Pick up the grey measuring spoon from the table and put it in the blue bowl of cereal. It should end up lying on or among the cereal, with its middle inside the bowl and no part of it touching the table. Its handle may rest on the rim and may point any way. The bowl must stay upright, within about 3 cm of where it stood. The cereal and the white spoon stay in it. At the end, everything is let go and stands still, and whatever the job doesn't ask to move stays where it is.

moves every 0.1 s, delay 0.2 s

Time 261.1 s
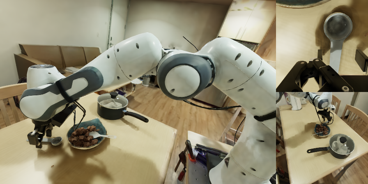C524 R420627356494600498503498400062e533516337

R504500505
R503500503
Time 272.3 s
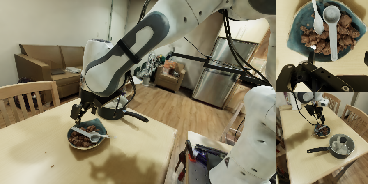C524 R461596367488599506461501408088e561465333

hold
hold
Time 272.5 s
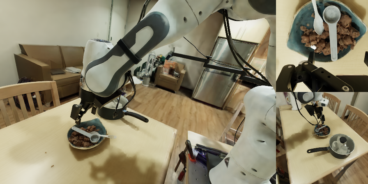C524 R461596367488599506461501408088e561465333

hold
hold
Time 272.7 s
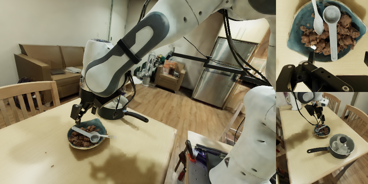C524 R461596367488599506461501408088e561465333

hold
hold
